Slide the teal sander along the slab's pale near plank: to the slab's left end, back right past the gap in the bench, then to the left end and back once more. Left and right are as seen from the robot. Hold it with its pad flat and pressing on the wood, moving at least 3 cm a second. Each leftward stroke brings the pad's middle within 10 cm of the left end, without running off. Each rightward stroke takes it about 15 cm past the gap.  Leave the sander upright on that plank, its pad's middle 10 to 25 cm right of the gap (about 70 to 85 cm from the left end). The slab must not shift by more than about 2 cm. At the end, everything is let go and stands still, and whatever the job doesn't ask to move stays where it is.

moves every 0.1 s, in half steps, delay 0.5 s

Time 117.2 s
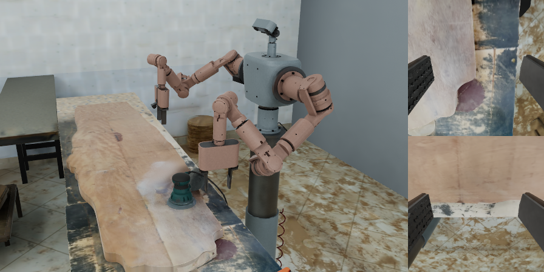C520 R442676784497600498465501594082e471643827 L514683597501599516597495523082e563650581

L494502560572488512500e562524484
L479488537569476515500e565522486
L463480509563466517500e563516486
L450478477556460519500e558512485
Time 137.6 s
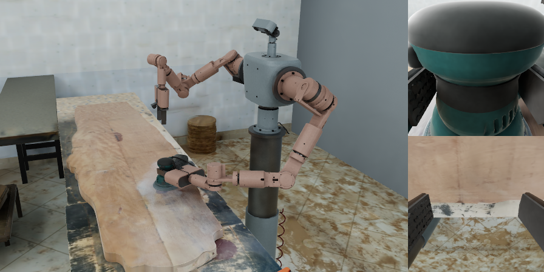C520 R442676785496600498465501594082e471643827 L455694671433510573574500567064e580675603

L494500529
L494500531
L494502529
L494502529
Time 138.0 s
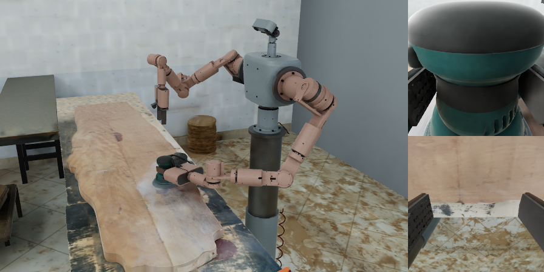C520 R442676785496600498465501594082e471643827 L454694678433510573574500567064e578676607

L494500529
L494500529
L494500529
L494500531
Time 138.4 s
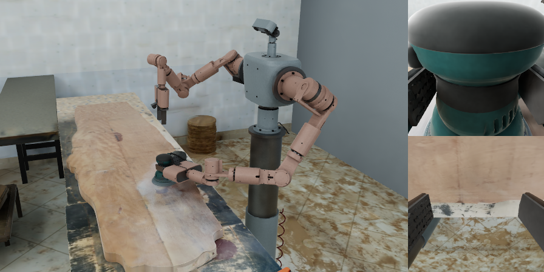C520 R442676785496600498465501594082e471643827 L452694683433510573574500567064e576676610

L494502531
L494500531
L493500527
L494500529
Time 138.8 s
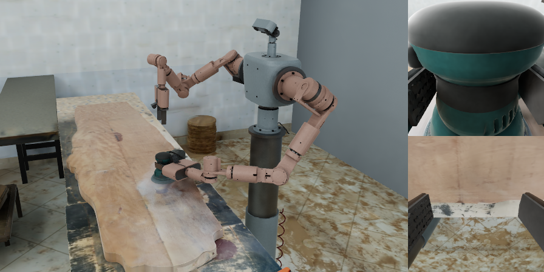C520 R442676785496600498465501594082e471643827 L451694689433510573574500567064e574676613

L494500529
L494500531
L494500531
L494500531
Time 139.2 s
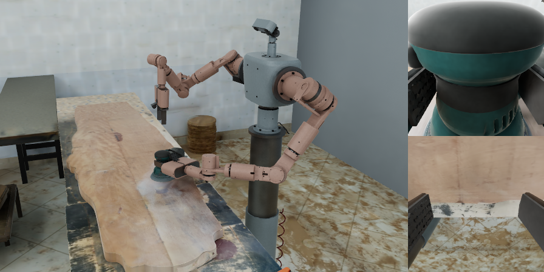C520 R442676785496600498465501594082e471643827 L449694694433510573574500567064e572676616

L494500531
L494500531
L494500529
L494500529
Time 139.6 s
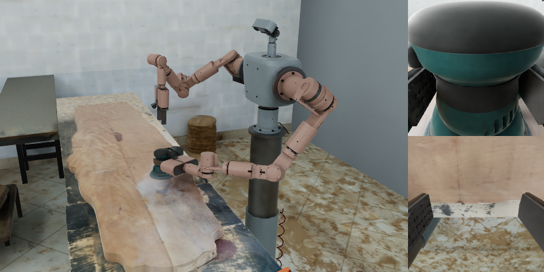C520 R442676785496600498465501594082e471643827 L448694700433510573574500568064e570675620

L494500529e486492508
L495500526e485490506
L496500522
L495500520
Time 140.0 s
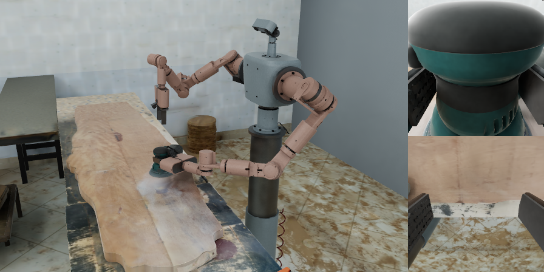C520 R442676785496600498465501594082e471643827 L446694706433510573574500568064e568674623

L497500520
L497500520
L497500518
L498500515
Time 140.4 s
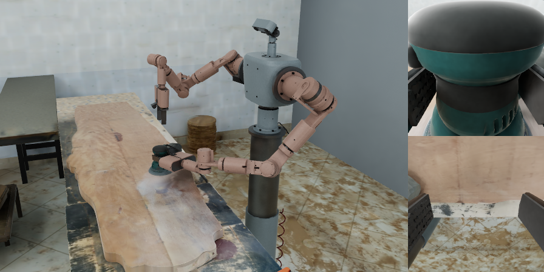C520 R442676785496600498465501594082e471643827 L445694711433510573574500568064e566673626

L498500513
L498498513e489492497
L499500513e488492495
L498502509
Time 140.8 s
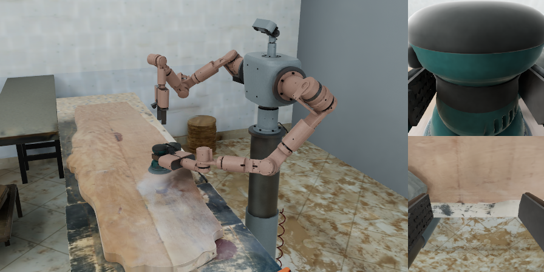C520 R442676785496600498465501594082e471643827 L444694714433510573574500568064e564673628

L498500507
L498500509
L500500506
L500500506
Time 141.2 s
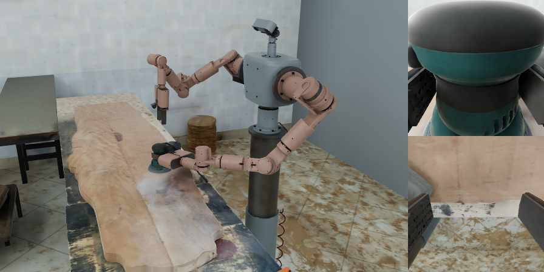C520 R442676785496600498465501594082e471643827 L444694717433510573574500567064e563672629

L500500506
L500500508
L500500508
L500500506e490492495
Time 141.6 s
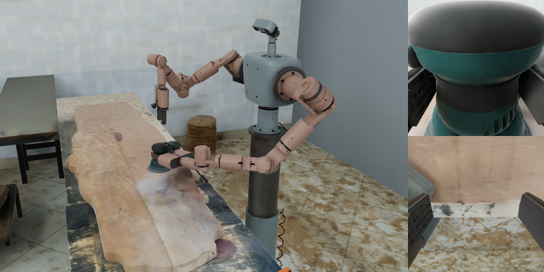C520 R442676785496600498465501594082e471643827 L443694717433510573574500568064e562671630

L500500506e490492493
L500500506
L500500506
L500500506
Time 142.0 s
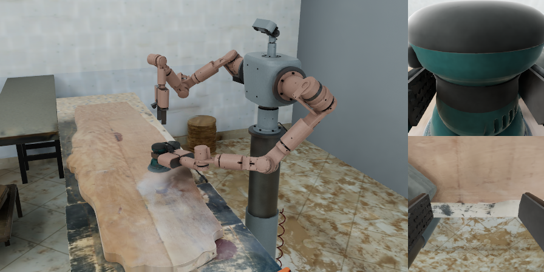C520 R442676785496600498465501594082e471643827 L443694718433510573574500568064e562671630

L500500506
L500500506
L500500506
hold
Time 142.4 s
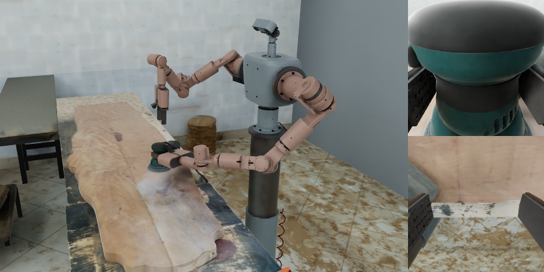C520 R442676785496600498465501594082e471643827 L443694719433510573574500568064e561670630

hold
hold
hold
L502504493
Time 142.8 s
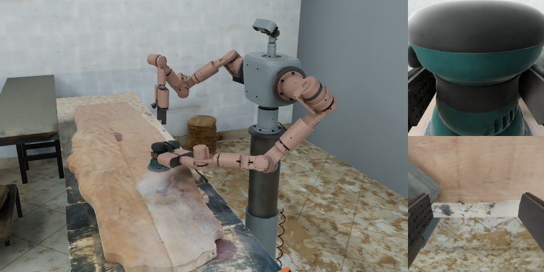C520 R442676785496600498465501594082e471643827 L443694720433510573574500568064e560670630

L504508484
L506508477
L507504473
L506504469
L506506469
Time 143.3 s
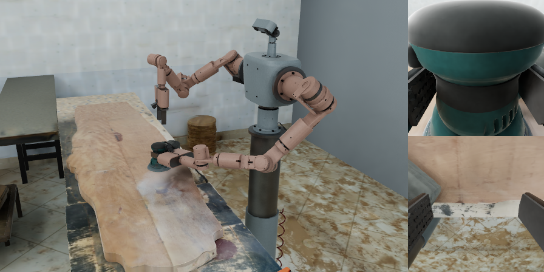C520 R442676785496600498465501594082e471643827 L443694720433510573574501568064e560670630

L508506469
L508506469
L506504469
L506504469
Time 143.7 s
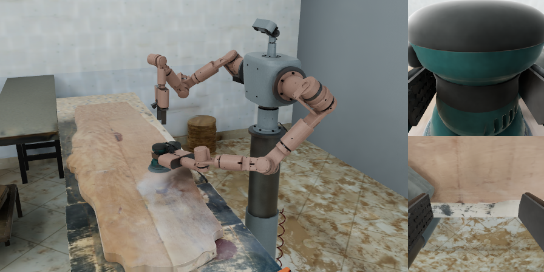C520 R442676785496600498465501594082e471643827 L444694716433510574574500567064e562671627

L506504469
L506504469
L508506469e506496469
L508504469e506496469
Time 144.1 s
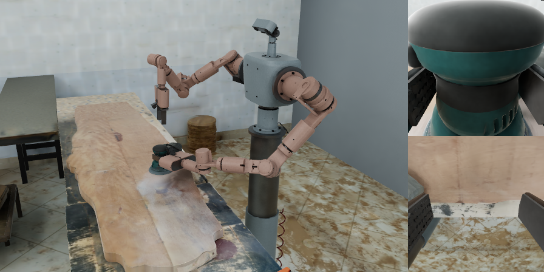C520 R442676785496600498465501594082e471643827 L445694711433510574574500567064e564672623

L505504467
L505504467
L508504469
L506504471
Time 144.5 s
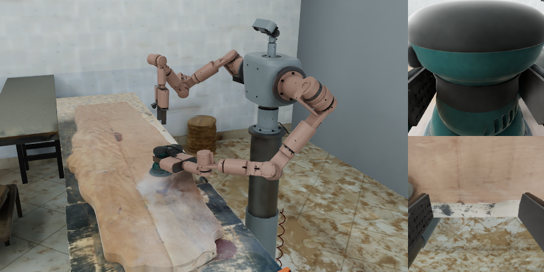C520 R442676785496600498465501594082e471643827 L447694705433509574574500567064e566672617

L506504469
L506504469
L506504469
L506504469
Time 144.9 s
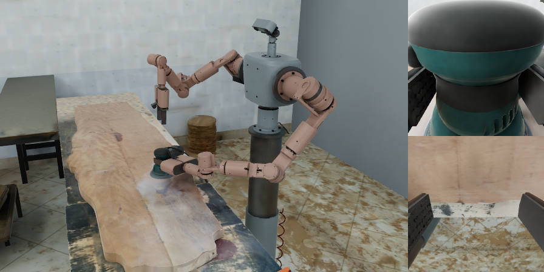C520 R442676785496600498465501594082e471643827 L448694699433510574574500567064e567672613

L508506469
L508504469
L508504469
L506504469
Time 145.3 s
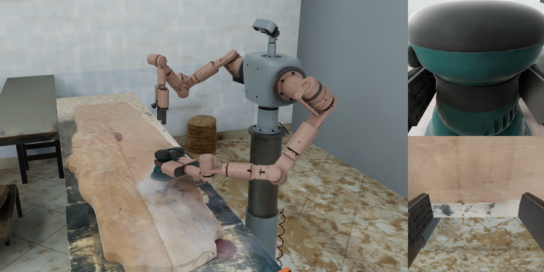C520 R442676785496600498465501594082e471643827 L450694694433510574574501567064e570672609

L504502470
L506502469
L508504469
L506504469
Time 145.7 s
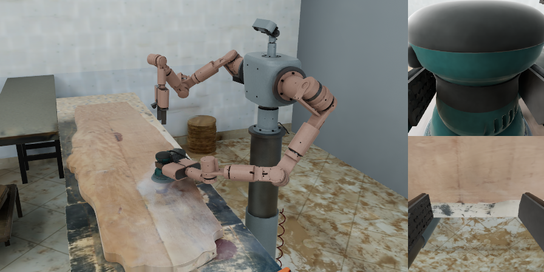C520 R442676785496600498465501594082e471643827 L451694688433509574574500567064e572672605

L506504469
L507504467
L507504467
L506506471
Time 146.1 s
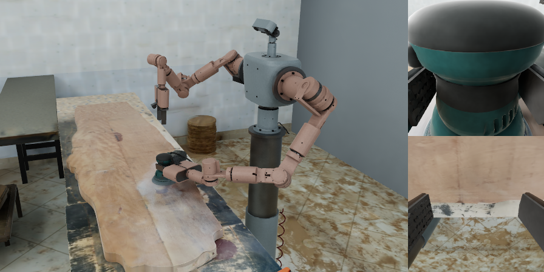C520 R442676785496600498465501594082e471643827 L453694683433510574574500567064e574672602

L506504469
L506502469
L505506467
L505504467
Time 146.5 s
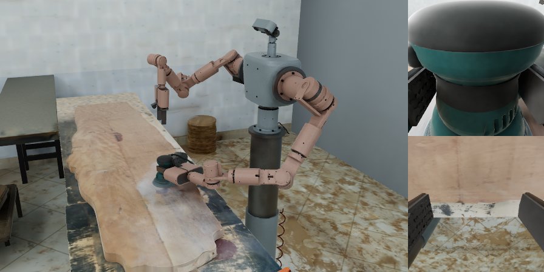C520 R442676785496600498465501594082e471643827 L454694677433510574574500567064e576671599

L507504467
L507504467
L506504469
L506504469
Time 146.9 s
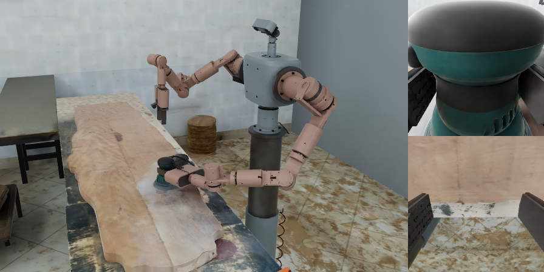C520 R442676785496600498465501594082e471643827 L455694672433510574574500567064e578671597

L506504469
L506504469
L508504469
L507504467
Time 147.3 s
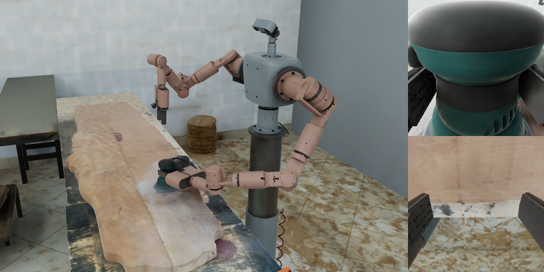C520 R442676785496600498465501594082e471643827 L457694665434509574574500567064e580670594

L505504467
L505504467
L507506467
L506504469
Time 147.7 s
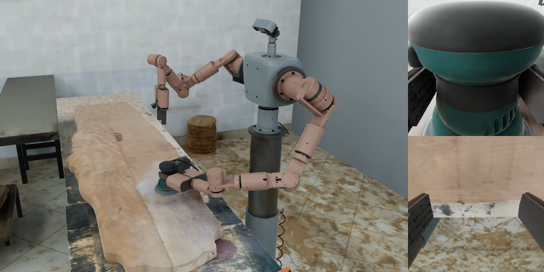C520 R442676785496600498465501594082e471643827 L458694661434510574574500567064e581670592

L506504469
L505506467500496500490
L505504467
L507504467499496498490
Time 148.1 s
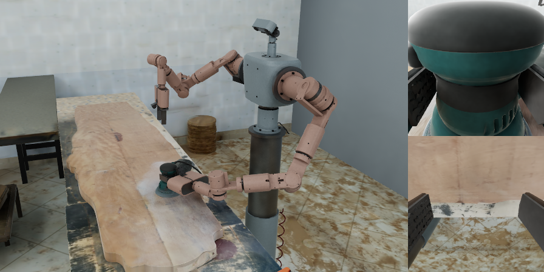C520 R442676785496600498465501594082e471643827 L460694654434509574575500567064e583669589

L507506467
L507504467500494500490
L507504467500494500490
L508506469
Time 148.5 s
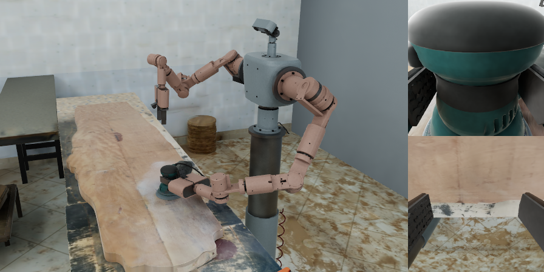C520 R442676785496600498465501594082e471643827 L461694648433509573574500568064e585669587

L508506469499496498490
L505504467
L507504467500496500490
L507504467500494500490
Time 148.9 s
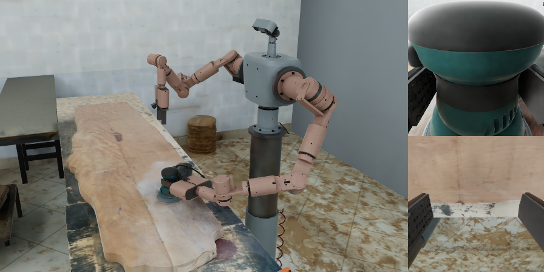C520 R442676785496600498465501594082e471643827 L462694643430509571572500570064e587668585

L507506467499494498490
L507504467
L507506467499496498490
L506504469
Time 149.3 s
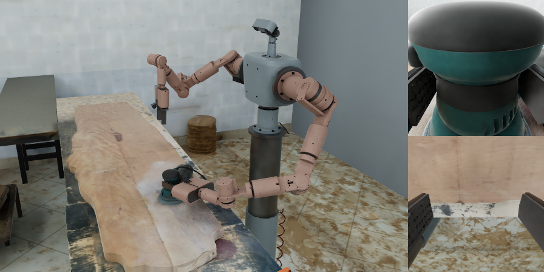C520 R442676785496600498465501594082e471643827 L464694637429509570570500571064e590668584

L506504469499494498490
L507504467
L507504467500496500490
L507506467500496500490
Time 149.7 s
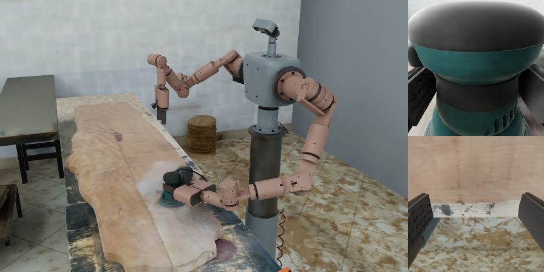C520 R442676785496600498465501594082e471643827 L465694631427509568568500573064e592667582

L507504467500494500490
L507506467
L507506467499496498490
L508504469
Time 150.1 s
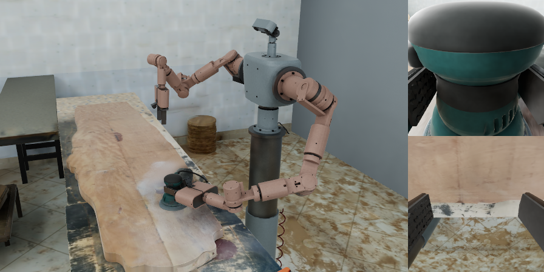C520 R442676785496600498465501594082e471643827 L466694626426509566566500575064e595667580

L507502467498496499490
L507504467500494500490
L507504465
L507504467499496498490
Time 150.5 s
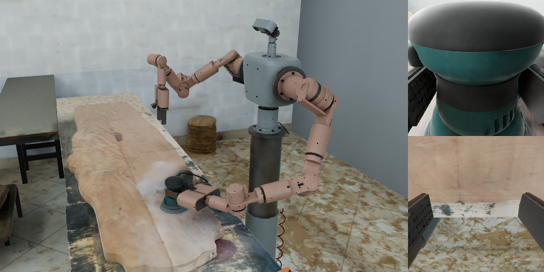C520 R442676785496600498465501594082e471643827 L468694621424509565565500576064e596667579

L508504469499494498490
L507506467
L509506466499496498490
L507502467
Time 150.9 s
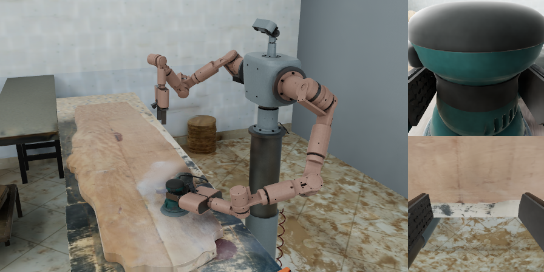C520 R442676785496600498465501594082e471643827 L469694614422509562563500578064e599666578

L507504467500496500490
L507502467500494500490e510502499
L507502467
L508504469499496498490
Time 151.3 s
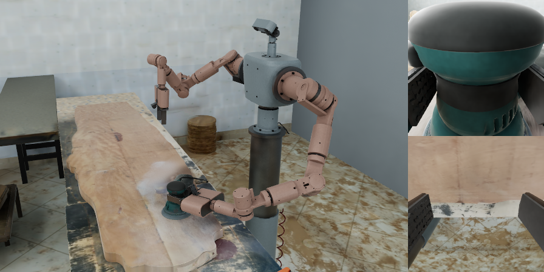C520 R442676785496600498465501594082e471643827 L471694609421509560561500579064e600665577

L507504467499494498490
L507504467
L507504467500496500490
L508502469
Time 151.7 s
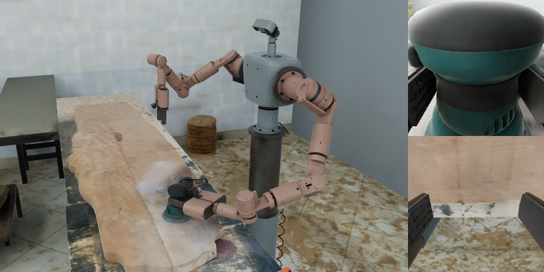C520 R442676785496600498465501594082e471643827 L472694603419509559559500581064e601665576

L508504469499494498490
L507502467499492498490
L508504464500494500490
L509504466500494500490
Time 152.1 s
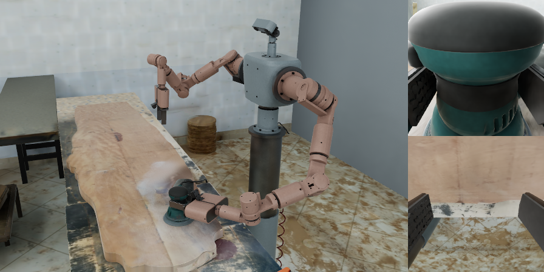C520 R442676785496600498465501594082e471643827 L473694597418509556557500582064e603664575

L507502467499494498490
L507504467499494498490
L507504467500494500490
L508504469500494500490
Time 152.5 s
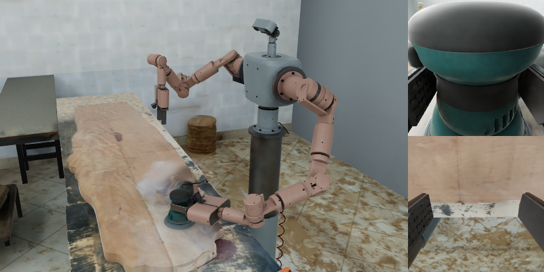C520 R442676785496600498465501594082e471643827 L475694591416509554554500584064e604663574

L508504469499494498490
L507504467499492498490
L509502466500492500490
L509502466500494500490
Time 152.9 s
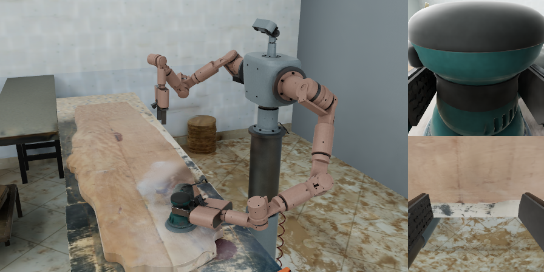C520 R442676785496600498465501594082e471643827 L476694586414509551551500586064e606663573

L509504466499494498490
L507504467499492498490
L508504464500492500490
L508502469500494500490
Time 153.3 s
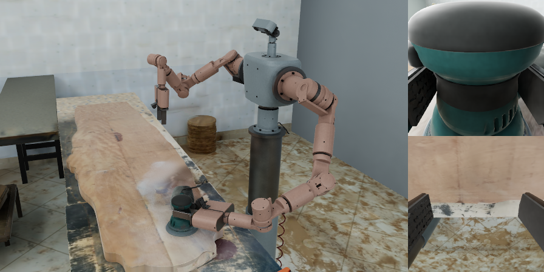C520 R442676785496600498465501594082e471643827 L477694580412509546547500588064e607662572

L508502469500494500490
L509504466499492498490
L508504464499492498490
L509502466500494500490
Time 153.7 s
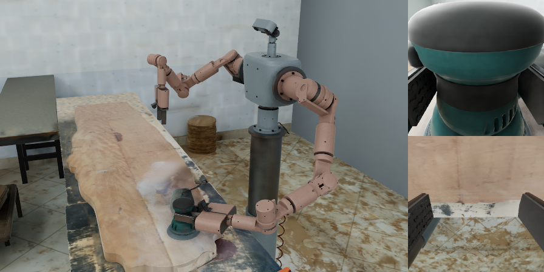C520 R442676785496600498465501594082e471643827 L478694575410509543544500590064e609662572

L509502466500494500490
L509504466499492498490
L508504469499492498490
L507504467500492500490
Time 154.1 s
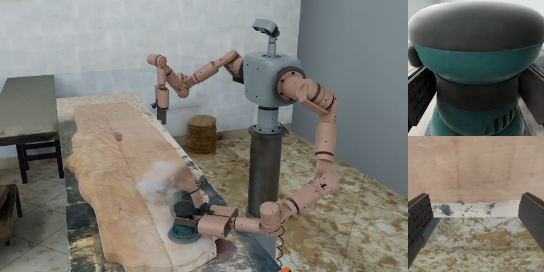C520 R442676785496600498465501594082e471643827 L480694568408509539539500592064e610662571

L509504466500494500490
L509502466499494498490
L509502466499492498490
L508504464499492498490
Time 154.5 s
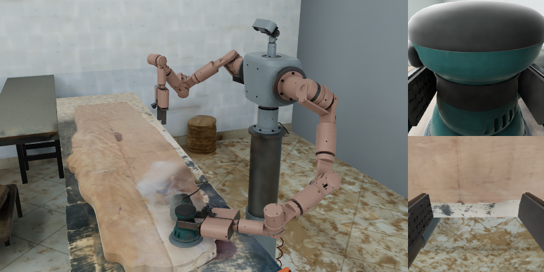C520 R442676785496600498465501594082e471643827 L481694563407509535535501594064e611661571

L509504466500494500490
L509502466500494500490
L509504466499492498490
L510504468499492498490
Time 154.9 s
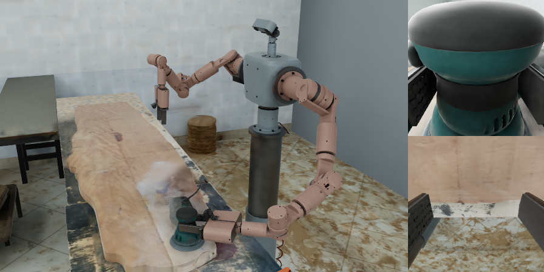C520 R442676785496600498465501594082e471643827 L482694556405509531531500595064e612661570

L510504468500494500490
L509504466500492500490
L504498484499496498490
L500496506
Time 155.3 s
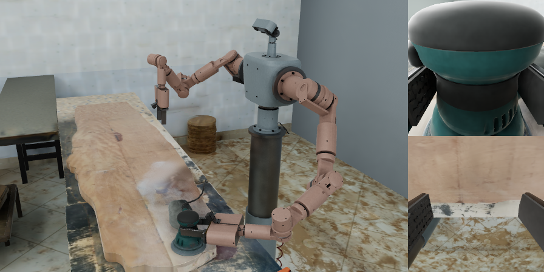C520 R442676785496600498465501594082e471643827 L483694551404509528528500596064e612660570

L498500515499504498490
L496502524500506500490
L496502528500506500490
L496502528500506500490
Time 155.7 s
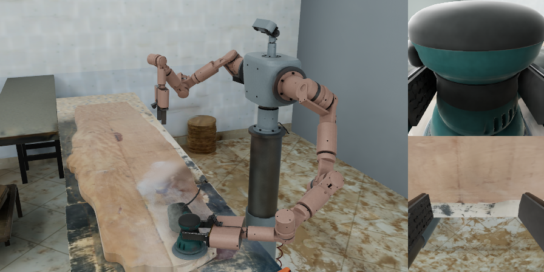C520 R442676785496600498465501594082e471643827 L485694546403509523523500597064e613660569

L496502528500506500490
L493502527500506500490
L493502527500506500490
L495502526500506500490
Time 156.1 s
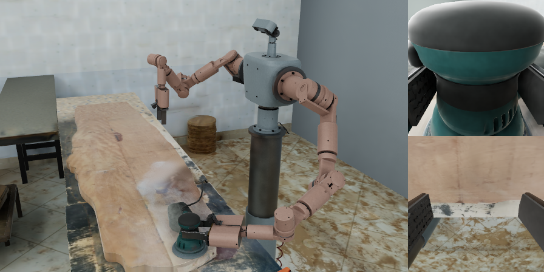C520 R442676785496600498465501594082e471643827 L484694549404510525526501597064e614660569

L496500528500506500490
L496502528499506498490
L496502528499506498490
L495502526500506500490
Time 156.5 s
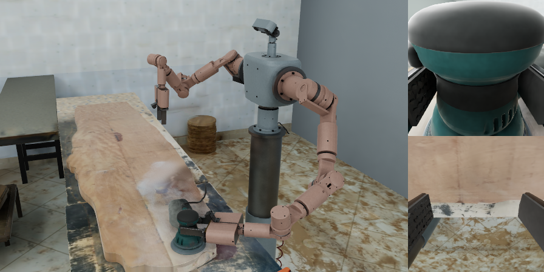C520 R442676785496600498465501594082e471643827 L482694555405510529530501596064e613660570

L493502527500506500490
L494500529500506500490
L496500528500506500490
L495502526500506500490
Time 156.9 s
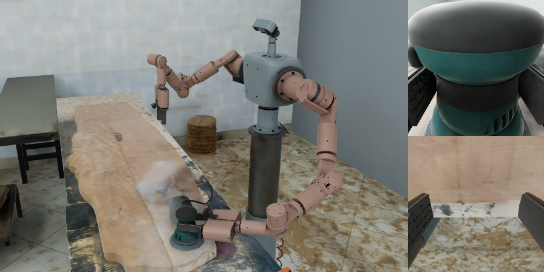C520 R442676785496600498465501594082e471643827 L481694560406510533533500594064e612661570

L495502526500506500490
L494502529500506500490
L494502529500506500490
L494502529500508500490
